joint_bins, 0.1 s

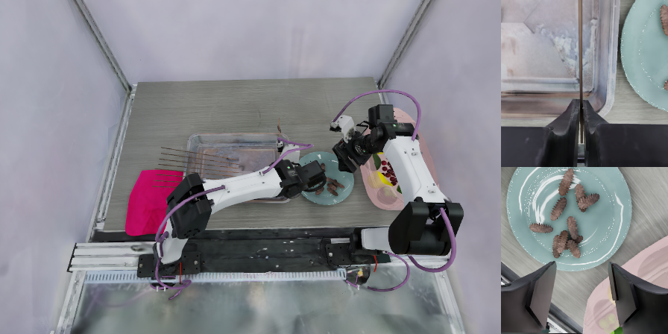R joints -6 77 65 -59 -23 -47, 271 -288 149, 34 35 -87, 71 -70 -1, 59. L joints -70 116 98 -56 -36 -61, 219 -75 108, 62 -1 -78, -5 -100 -3, 2. Camera -154 37 941, 47 -1 -88, -5 -100 -1

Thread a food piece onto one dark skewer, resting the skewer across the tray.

128 128 128 128 128 128 177 128 130 126 131 129 128 0
